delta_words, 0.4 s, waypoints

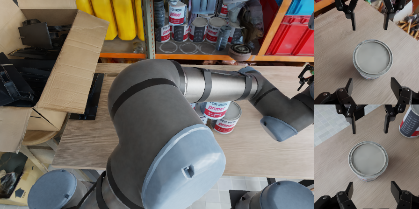R 584 619 497, -35 87 -36, -72 0 69, 76. L 493 618 402, 34 87 36, 72 0 -69, 76. Camera 754, -2 80 60, 100 3 0

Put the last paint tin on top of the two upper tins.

R left 3 down 26 near 12 open 1 L right 8 down 27 tipaway 0 close 1
